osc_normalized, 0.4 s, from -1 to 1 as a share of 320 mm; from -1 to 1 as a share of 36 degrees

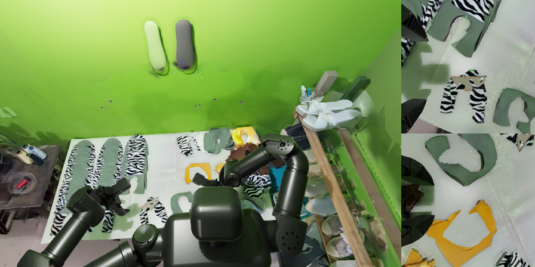R 286 6 48, 24 27 -93, 87 -48 9, 53. L 231 418 112, 12 -23 -97, -88 -47 0, 94. Camera -90 49 1233, 54 -3 -84, -6 -100 -1

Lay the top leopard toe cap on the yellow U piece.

[-0.085, -0.117, -0.020, -0.153, 0.051, 0.280, -0.11, 0.000, 0.000, 0.000, 0.000, 0.000, 0.000, -1.00]
